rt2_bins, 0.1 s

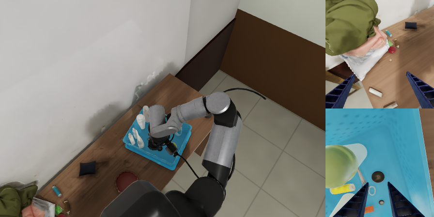R 311 -291 37, -6 0 -100, 1 100 0, 41. L 245 402 204, 73 -35 -59, -43 -90 0, 103. Camera 25 -61 1063, 37 -34 -87, -70 -71 -2

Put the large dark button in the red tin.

0 128 128 126 128 128 128 155 128 128 128 128 128 128 0
